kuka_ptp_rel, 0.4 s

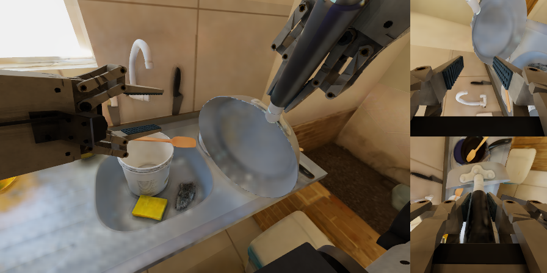R joints 80 98 145 35 -40 112 110, 310 -210 396, 39 -14 -91, -90 -27 -35, 26. L joints -77 76 26 -116 -29 10 -43, 387 -42 351, 42 -86 -29, -27 18 -95, 49. Base. Head -24 39. Camera 160 -19 484, 69 -35 -63, -39 -92 8

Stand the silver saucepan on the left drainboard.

R: PTP_REL {A1 -1.41, A2 4.77, A3 0.31, A4 -3.30, A5 2.47, A6 -0.65, A7 4.92}
R: GRIP(0.0)
L: PTP_REL {A1 -4.25, A2 16.74, A3 -1.09, A4 10.50, A5 -4.41, A6 3.21, A7 -3.73}
L: GRIP(50.4)
SET_base({forward 0.0, left -0.1, turn_left -0.05})
